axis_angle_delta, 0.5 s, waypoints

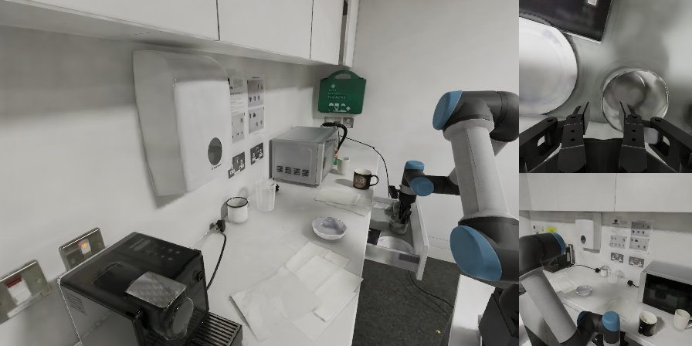R 259 -601 -97, 1 -7 -100, 17 -98 7, 35. Camera 412 699 576, 41 -84 -35, -90 -44 -2

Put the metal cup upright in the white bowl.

position: 0.0 0.1 -3.7; rotation: -0.33 -0.94 -0.05 0.1; gripper: 3.5
